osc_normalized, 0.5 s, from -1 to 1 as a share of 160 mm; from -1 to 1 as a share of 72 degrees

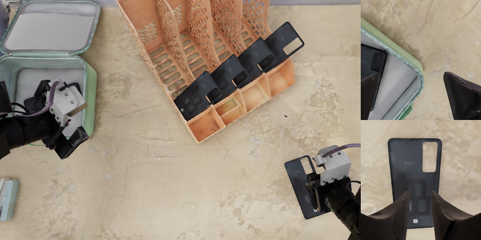R 217 -332 47, 49 7 -87, 31 -95 9, 28. L 373 267 136, 36 -46 -81, -80 -61 -1, 88. Camera 299 1 713, 13 2 -99, -1 -100 -2

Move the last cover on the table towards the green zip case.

[0.005, -0.003, 0.002, -0.003, 0.000, -0.001, 0.37, 0.000, 0.000, 0.000, 0.000, 0.000, 0.000, -1.00]
